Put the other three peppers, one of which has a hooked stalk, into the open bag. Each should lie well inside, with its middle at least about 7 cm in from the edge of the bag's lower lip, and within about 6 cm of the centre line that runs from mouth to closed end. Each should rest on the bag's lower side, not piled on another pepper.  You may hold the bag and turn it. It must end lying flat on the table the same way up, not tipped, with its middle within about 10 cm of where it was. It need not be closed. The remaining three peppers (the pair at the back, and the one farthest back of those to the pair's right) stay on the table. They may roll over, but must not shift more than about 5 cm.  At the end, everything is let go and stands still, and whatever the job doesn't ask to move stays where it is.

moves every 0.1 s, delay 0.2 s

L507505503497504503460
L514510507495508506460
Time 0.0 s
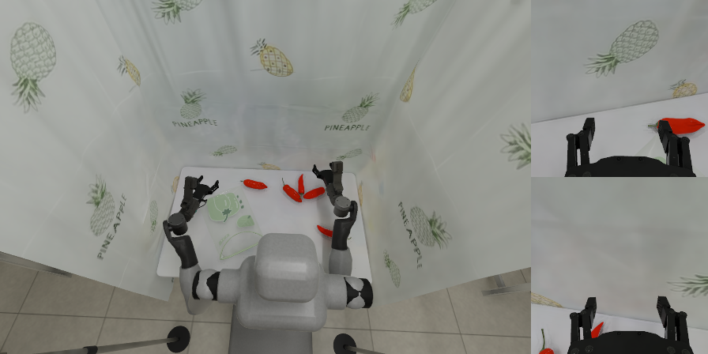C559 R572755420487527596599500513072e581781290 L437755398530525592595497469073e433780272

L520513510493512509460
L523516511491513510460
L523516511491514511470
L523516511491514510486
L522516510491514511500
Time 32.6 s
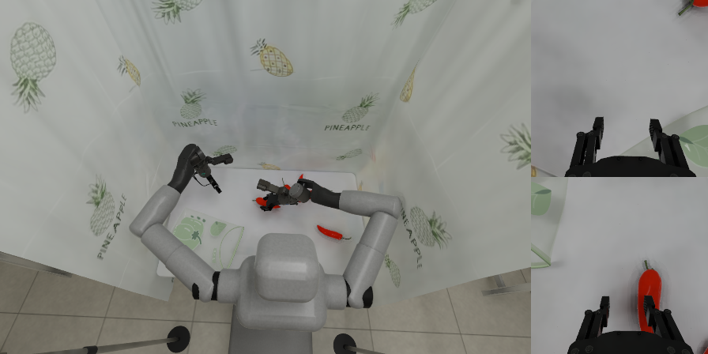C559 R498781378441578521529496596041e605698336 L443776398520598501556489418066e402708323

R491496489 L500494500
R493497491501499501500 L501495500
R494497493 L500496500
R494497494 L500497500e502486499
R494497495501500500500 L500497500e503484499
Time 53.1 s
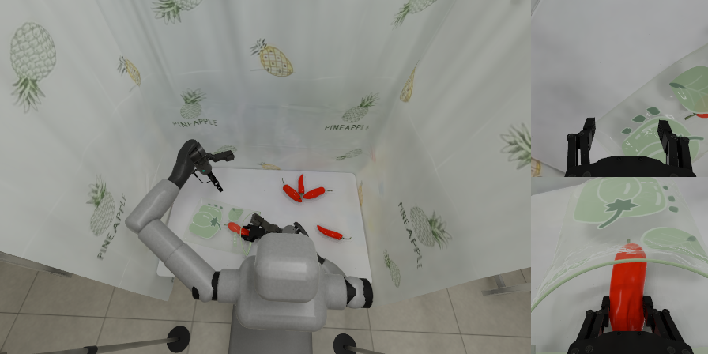C559 R471801352414547521527507596038e586781282 L443772398519598501556490418072e403698323

R479503505501497501490
R478503505501497501490
R485503504
R487502503500498501490
R489502503
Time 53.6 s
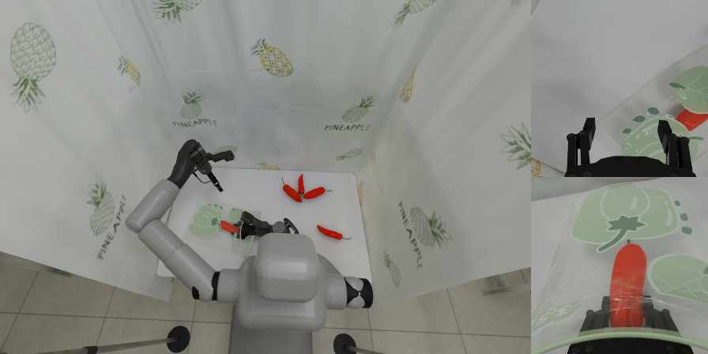C559 R462803354413547518524506597038e579782289 L443772398519598501556490418072e403698323

R491503503501499501490
R492502502e501497511
R493502502500499500490e502497512
R494502502501498500490
R493501501
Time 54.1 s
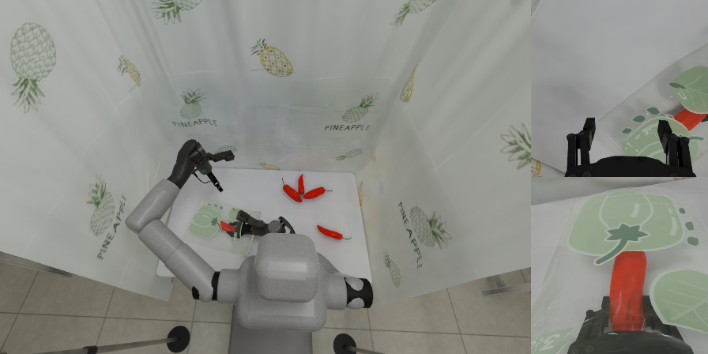C559 R458804356413545517522505597038e576781292 L443772398519598501556490418072e403698323

R494501500
R497500500500499501514
R500500501500499500512e503498505
R500500500500500500510
hold
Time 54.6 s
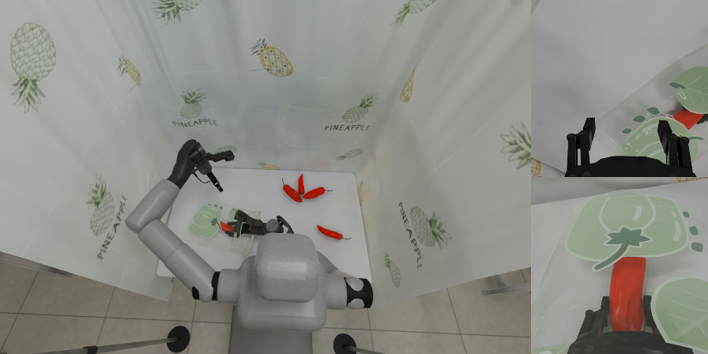C559 R455804356412544516520505598047e575781294 L443772398519598501556490418072e403698323

hold
hold
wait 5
R511494497500501501500
R523488493500502502500
R531486492500505503500
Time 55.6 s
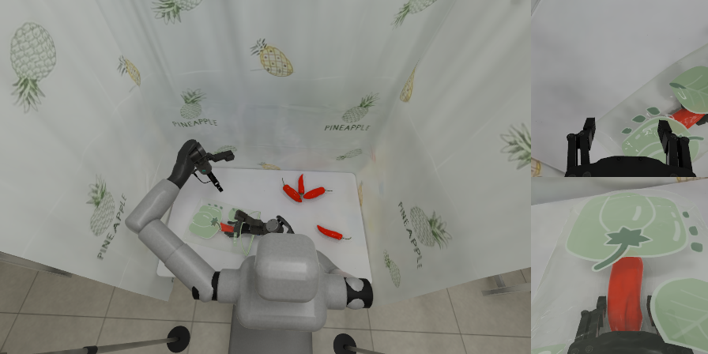C559 R457803356412544517521505598049e578780293 L443772398519598501556490418072e403698323

R532485492500507504500
R527488493500507503500
R527488494500508503500
R531487493500509504500
R534487492500510505500
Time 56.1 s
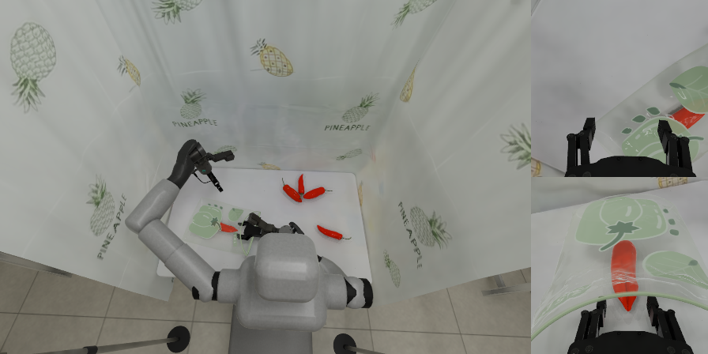C559 R471797352412539527531506595049e588781281 L443772398519598501556490418072e403698323

R522492494500507503500
R522493494501508503520
R529490493502510504520
R535490490501511504514
R521494494500507502500
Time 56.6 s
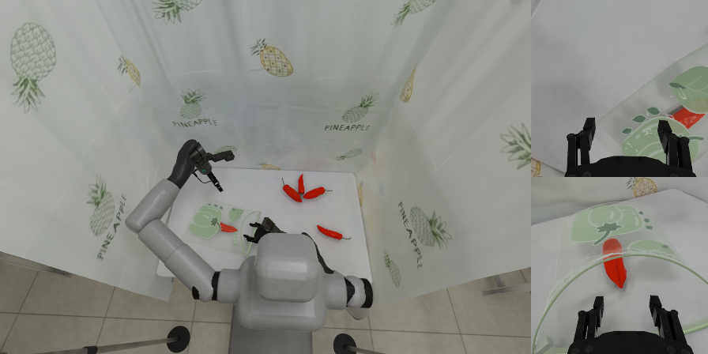C559 R485792349415533541545507589066e597778265 L443772398519598501556490418072e403698323

R521496493501507502500
R529494491502510504500
R530496489501510504500
R529498488501510503500
R532498487502512503500
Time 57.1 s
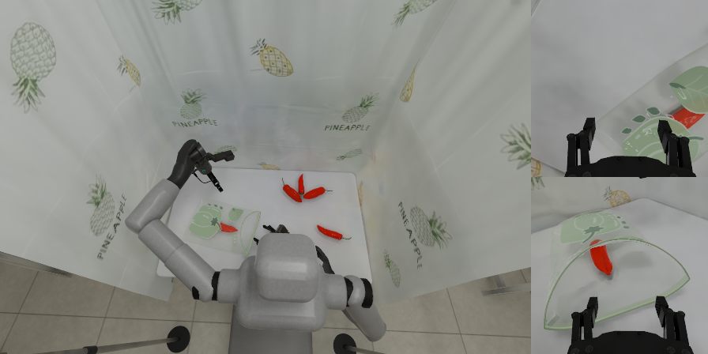C559 R499788345421527555558508581069e604770248 L443772398519598501556490418072e403698323

R530500486501511503500
R527502483501510502500
R525503484501510501500
R521505484501508501500
R513503490501505500500
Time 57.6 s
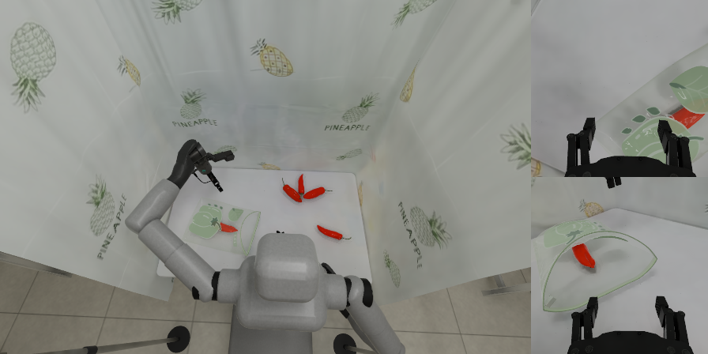C559 R513788338432521570573509568069e610757234 L443772398519598501556490418072e403698323

R510506491499504499500
R509506492499504499500
R508506492
R507506494500502500500
R507506495
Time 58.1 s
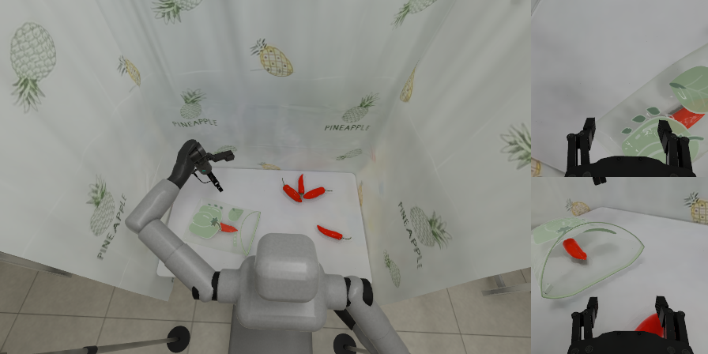C559 R518789333437520575577509563069e612750228 L443772398519598501556490418072e403698323

R506506495499502499500
R506505495
R505504495500502499500
R504504497
R502503498
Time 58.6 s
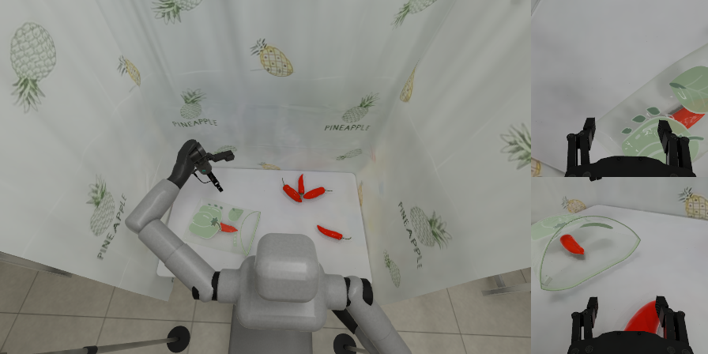C559 R521791331439521577579509560069e612747226 L443772398519598501556490418072e403698323

hold
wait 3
R503511497497499498500
R504519494494498496500
R503517494495498496500
R502513496497498497500
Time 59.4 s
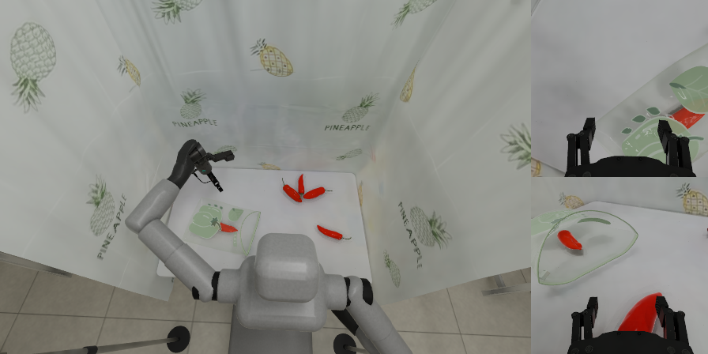C559 R522795329440526575579509560069e613746226 L443772398519598501556490418072e403698323

R502513496496498497500
R503513496496499498500
R502509498498499498500
R502508498
R501507498
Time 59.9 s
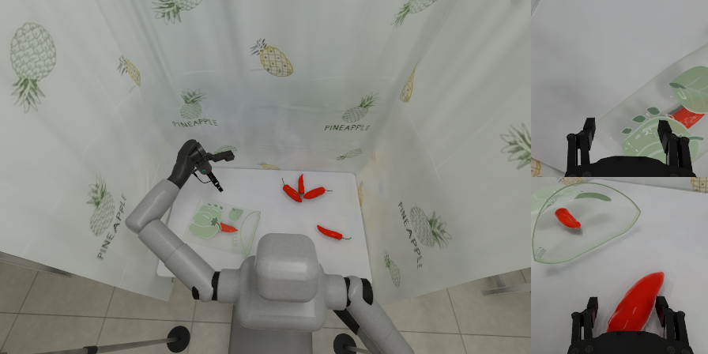C559 R523801327439532573578509562069e614746227 L443772398519598501556490418072e403698323

R501507498
R501507498
R501506498
R500503499499499500460
R499501500499499500460
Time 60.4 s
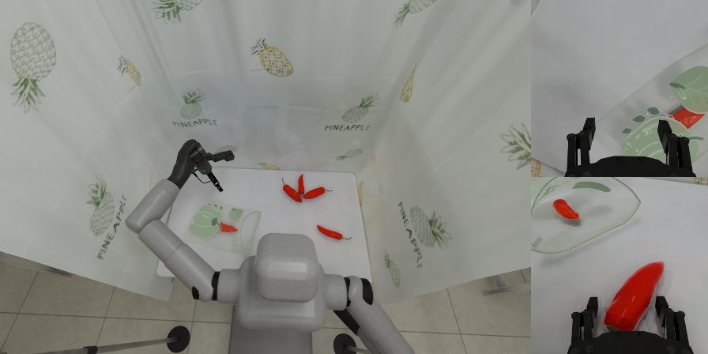C559 R524804326439533572578508562069e614746227 L443772398519598501556490418072e403698323

R499499501500500500462
R499499501500500500481
R500499501500500500484
R499499500500500500485
R499499500500500500485
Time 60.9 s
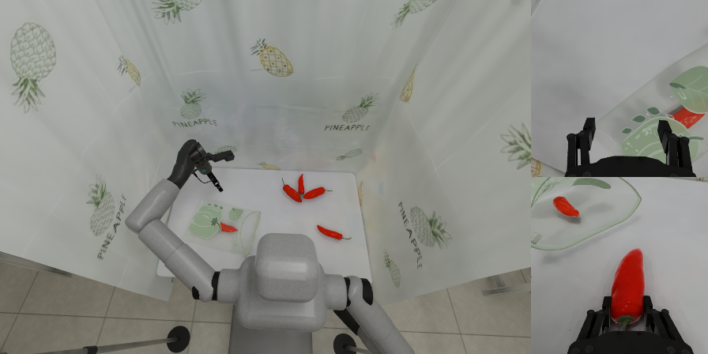C559 R524805326439534572578509562036e614746227 L443772398519598501556490418072e403698323

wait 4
R495487498507500499490
R489474495514500498490
R482475504513501494490
R478483516510501490490
R486488516506501494490
R488496520500498496490
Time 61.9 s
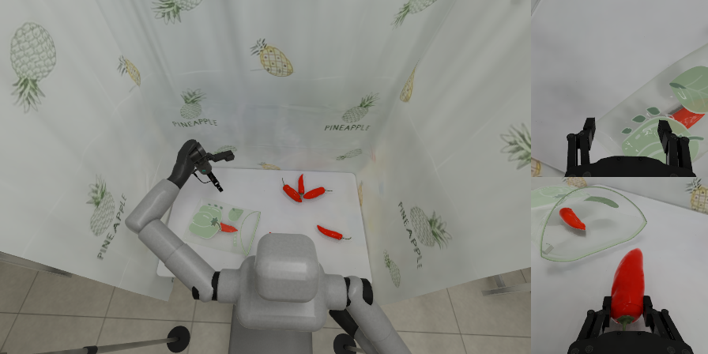C559 R518797328442527577578489562036e610748226 L443772398519598501556490418072e403698323

R485505526496496493490
R488499525499497496490
R489497519499494499490
R489502516495490500490
R490501520495489500490
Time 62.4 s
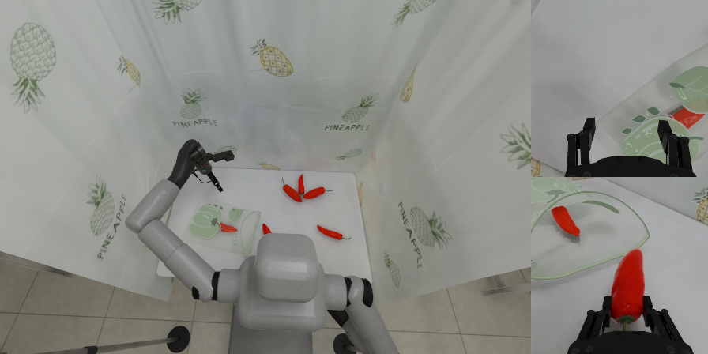C559 R512797338440534572573486567036e605759232 L443772398519598501556490418072e403698323

R491501520496489500490
R495500513498494500490
R496499509498492502490
R492499505495487504490
R495498510495487503490
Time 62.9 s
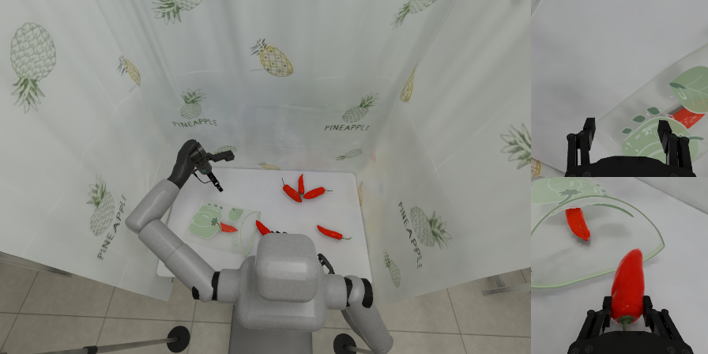C559 R506797344427537557560494580036e605768244 L443772398519598501556490418072e403698323

R496498509496489502490
R496499508497491502490
R496500507497491502490
R496500506496491502490
R496499506496491502490
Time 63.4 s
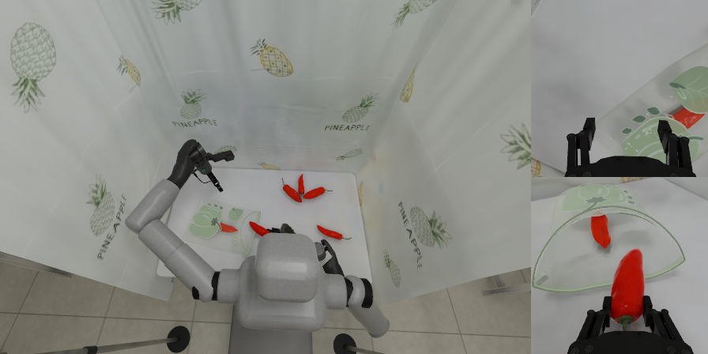C559 R503796347415537538542502591036e606772256 L443772398519598501556490418072e403698323

R497499504497494502490
R499500503
hold
hold
hold
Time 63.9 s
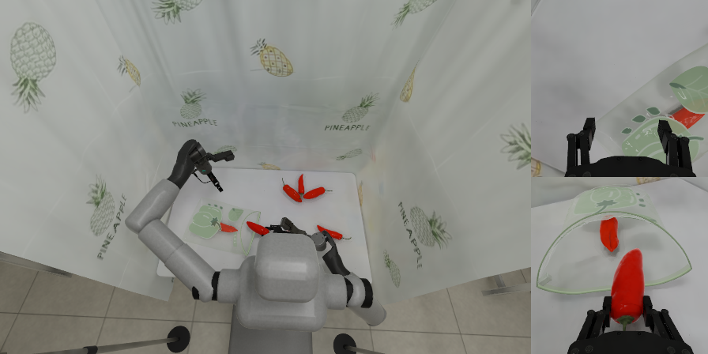C559 R502795348412536530534507594036e605774265 L443772398519598501556490418072e403698323

R488502504500499501490
R476503510500497501490
R469504513500496501490
R468505515500496501490
R479504509
R479505510500498501490
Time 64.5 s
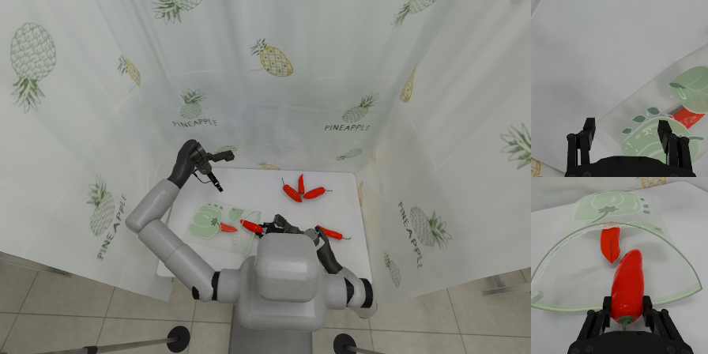C559 R491797353410534525530508595036e599778271 L443772398519598501556490418072e403698323

R474508512500498501490
R480505509
R484505507500498501490
R483506508
R483506508500498500490
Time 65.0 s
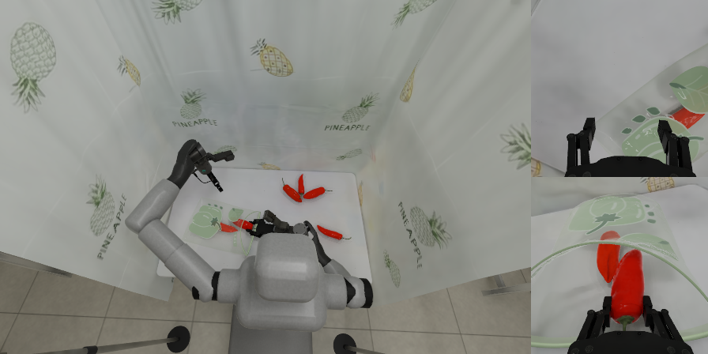C559 R481799357408533523527509596036e591781280 L443772398519598501556490418072e403698323

R486505506
R493503504
R494503502500499501490
R494503504
R493504503
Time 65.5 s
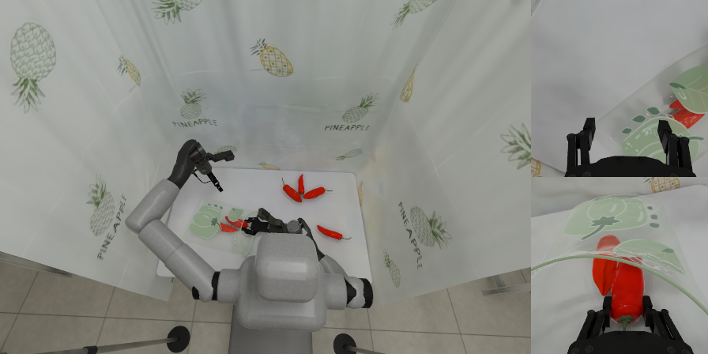C559 R475801360408533520524509597036e586781284 L443772398519598501556490418072e403698323

R493503502
R494504502500499500490
R494503503
R496502503
R498501501501500500514
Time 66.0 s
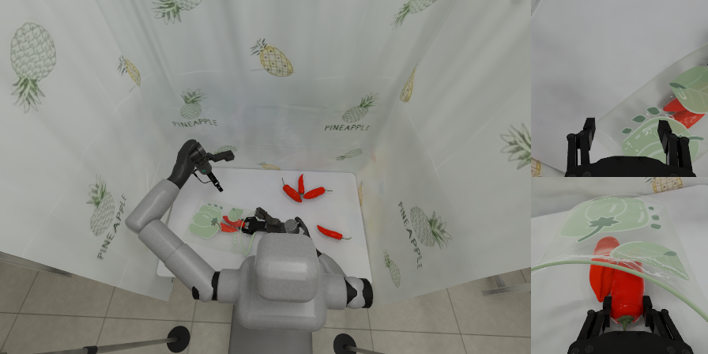C559 R472803361407532519523510597035e584781286 L443772398519598501556490418072e403698323

R499501500501500500513
R500501500500500500510
hold
hold
hold
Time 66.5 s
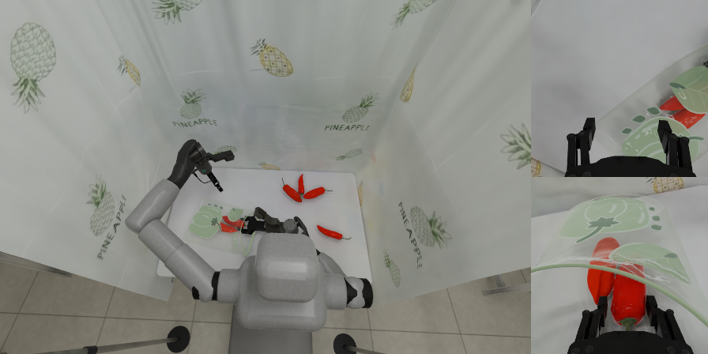C559 R471803361407532519523509597047e584781286 L443772398519598501556490418072e403698323

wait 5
R512494498501502500500
R524489496502504500500
R533489495503508499500
R535491495504511499500
R530493494504510499500
R531495494504511498460
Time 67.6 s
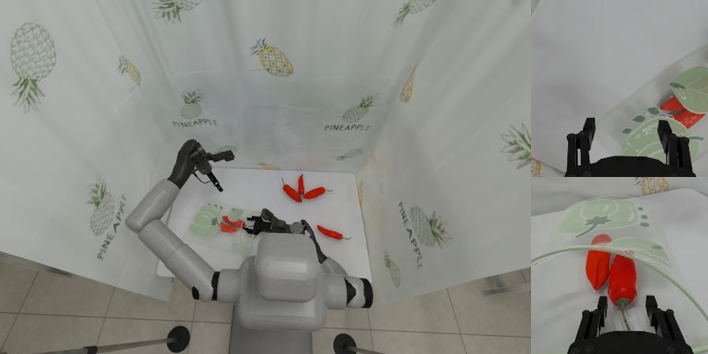C559 R483799360410532530533505594047e591780278 L443772398519598501556490418072e403698323

R535496496504514498460
R527498496503511498465
R527500495503511498484
R533500497504514498500
R528502495502511498500
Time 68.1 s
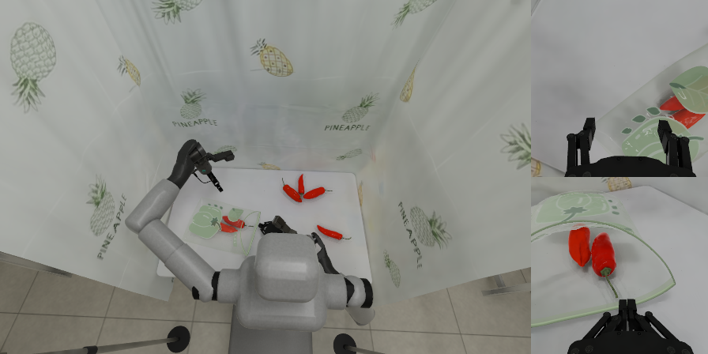C559 R498798359420532550552497585000e598777261 L443772398519598501556490418072e403698323

R527501495503511498500
R533499497504514497500
R528501494502511497500
R528499495503511497500
R533499496504514497500
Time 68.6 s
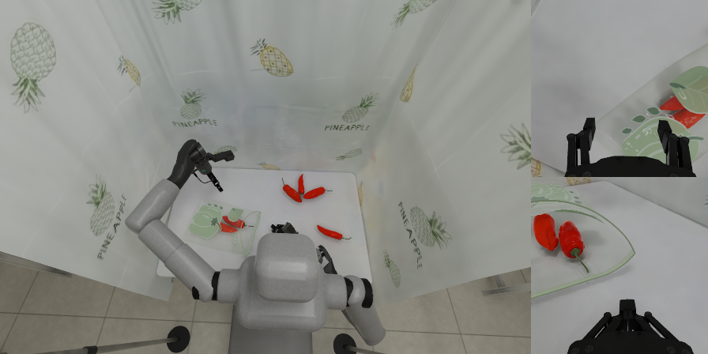C559 R513799357434533568569490572000e602771246 L443772398519598501556490418072e403698323

R528501494502511498500
R528500494502511498500
R534498495503514497500
R529500494502512497500
R529499494502511497500
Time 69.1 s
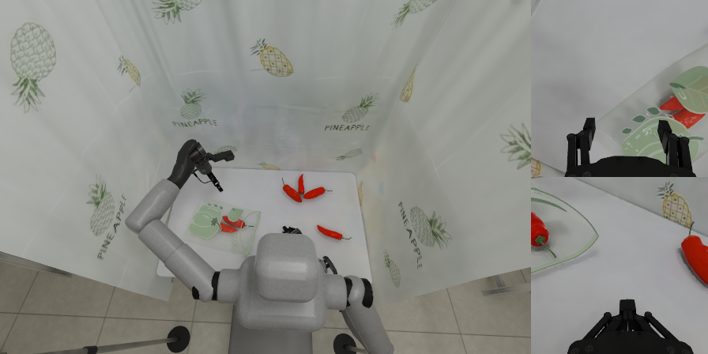C559 R530798356453531583583482553000e603763235 L443772398519598501556490418072e403698323

R534497494503513497500
R530498493503512497500
R530498493503512497500
R533497493503513497500
R530497493502512498500
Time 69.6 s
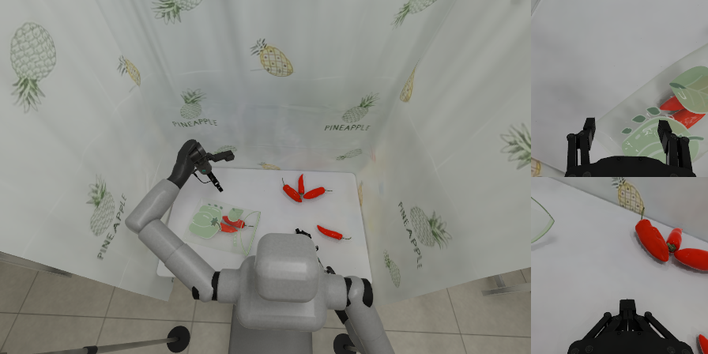C559 R545797353474528592591475533000e601756225 L443772398519598501556490418072e403698323

R531497492502512498500
R532495492503512497500
R530497492502511497500
R518498495501507498500
R514497496501506498500
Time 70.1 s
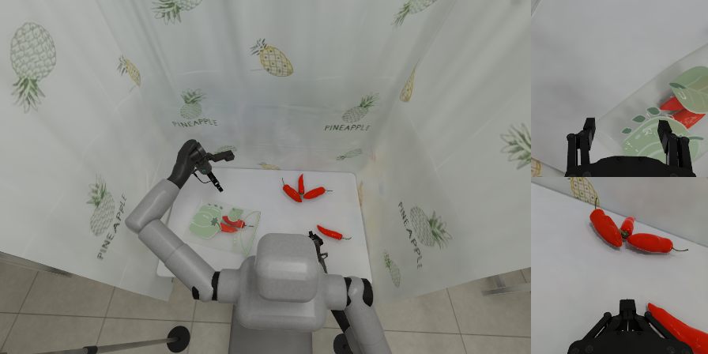C559 R561796350495525597595470512000e598750219 L443772398519598501556490418072e403698323

R515496496502506499500
R515497496502505499500
R512498496501504499500
R510499496500504499500
R508499497500503499500
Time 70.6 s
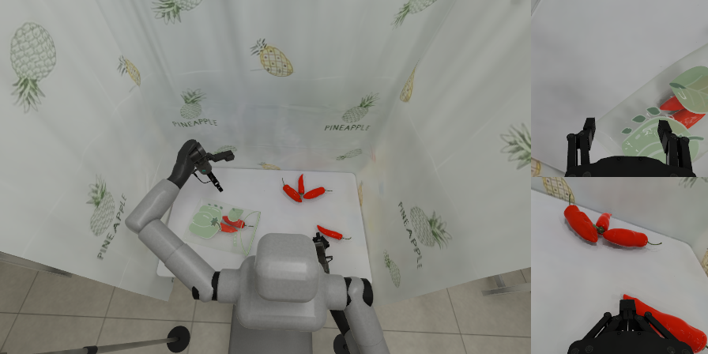C559 R568795348505522597594467503000e596748216 L443772398519598501556490418072e403698323

R508498498501503499500
R508498498501503499500
R507498498501503499500
R505499498
R503500499
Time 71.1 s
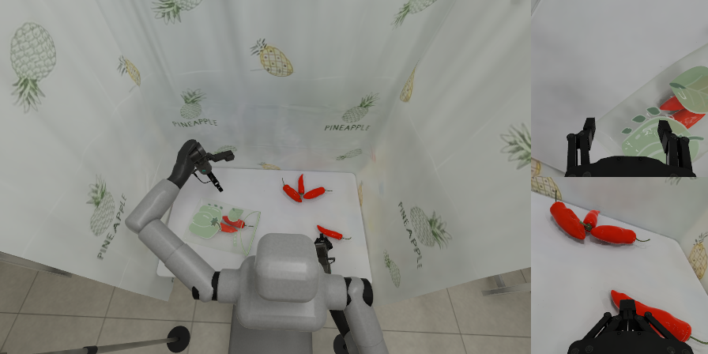C559 R572794347510521597594466498000e595747215 L443772398519598501556490418072e403698323

hold
hold
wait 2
R500516499493503500500
R500531498487505501500
R498522499491503501500
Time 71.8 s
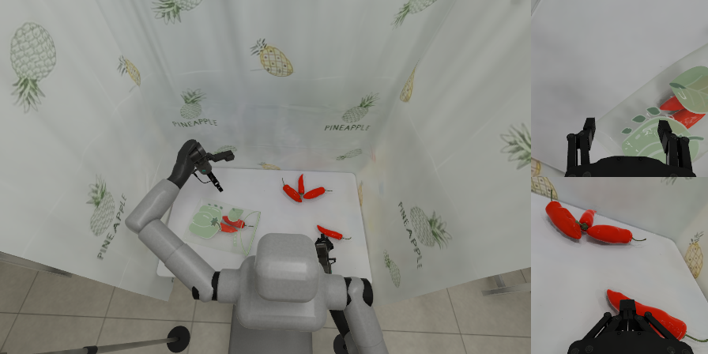C559 R573797346513525596594465497000e594748215 L443772398519598501556490418072e403698323

R500511506
R503509511
R504506518
R504501522
R506498524
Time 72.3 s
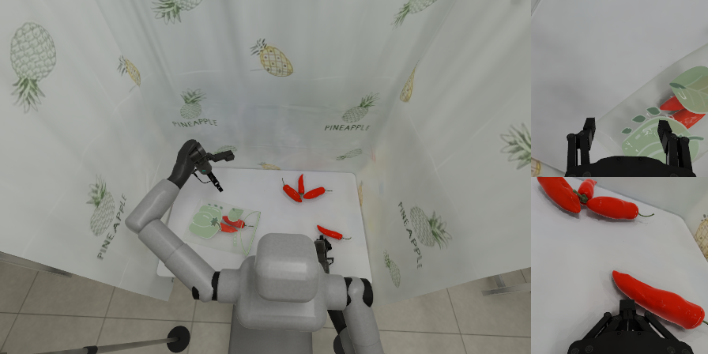C559 R574805349515533593594465497000e591753218 L443772398519598501556490418072e403698323

R509498523
R513499522
R514498521
R517499518
R519499516
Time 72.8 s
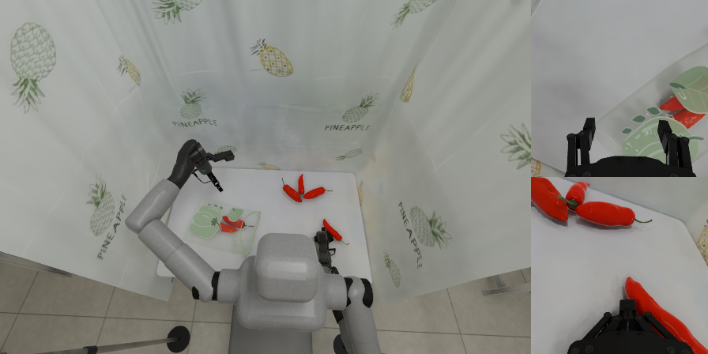C559 R578805360515533593594466497000e591760223 L443772398519598501556490418072e403698323

R508493509
R497487503
R493471501507498500530
R496462500514495500530
R500475499509497500524
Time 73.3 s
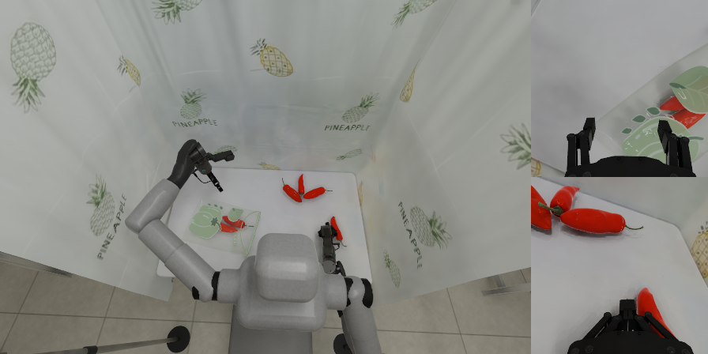C559 R581799364514529595594466497006e593761226 L443772398519598501556490418072e403698323

R501494499502499499506
hold
hold
hold
R505497496499497504533
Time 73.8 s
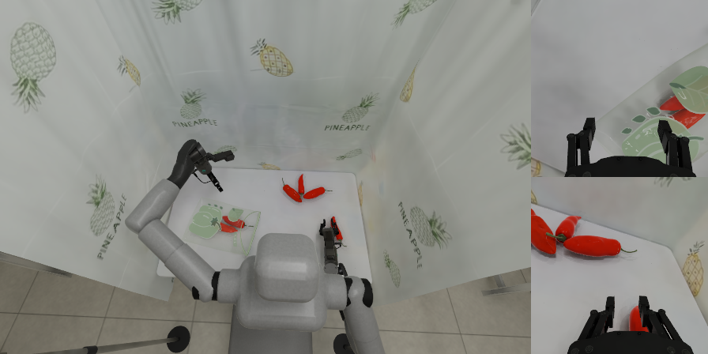C559 R581793364511521597594466497029e595757223 L443772398519598501556490418072e403698323

R510494491498495509533
R516492487498494510522
R516494487498494510505
R515496489498495508500
R511499491498496505500
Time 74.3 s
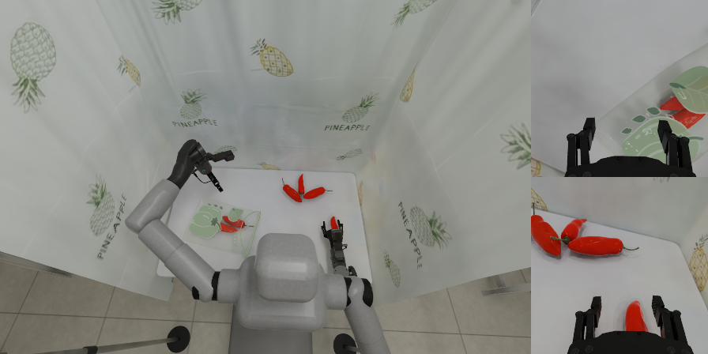C559 R585791360499525597598480506061e599751220 L443772398519598501556490418072e403698323

R507502492498497503500
R505504493498498503500
R505504493498498502500
R505504494498498502500
R505504494498499502500
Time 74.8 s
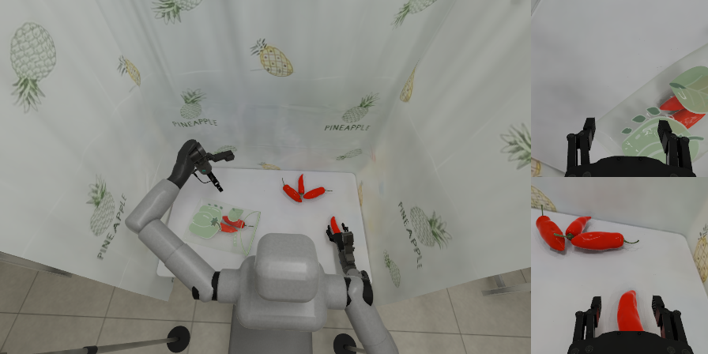C559 R589792356492528596599488511061e602745218 L443772398519598501556490418072e403698323

R505504494498499502500
R503502496
R501501499
hold
hold
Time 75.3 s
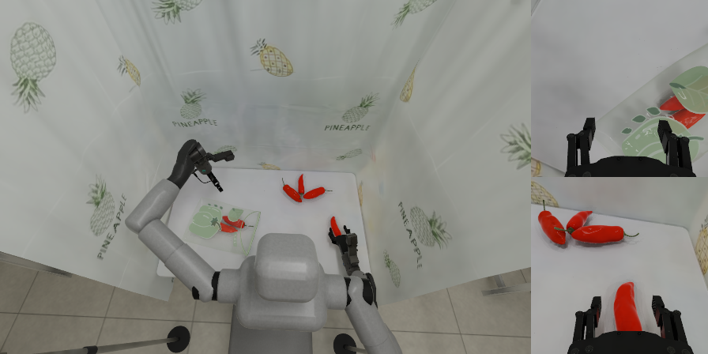C559 R591793354490530595599490513061e603742217 L443772398519598501556490418072e403698323

hold
R503510496496502500507
R505518492493503500507
R504515493495503500505
R504513494496502500500
R504514494495502500500
R505513494495502500500
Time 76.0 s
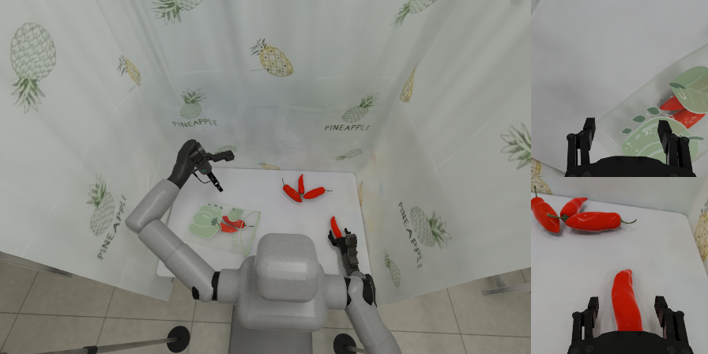C559 R592798352493536593599491511067e603742216 L443772398519598501556490418072e403698323

R504510495497502500500
R503508496497502500500
R502508497
R502507497
R502507497
